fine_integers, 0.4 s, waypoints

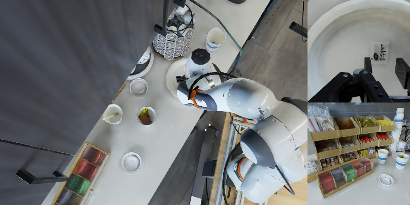R 341 -324 50, 0 -1 -100, 94 34 0, 37. Camera 393 120 1389, 6 -22 -97, -96 -27 0
34075,-32374,4967,17981,25684,-108,3680

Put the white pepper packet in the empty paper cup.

34227,-32363,1184,18173,25600,-46,3738
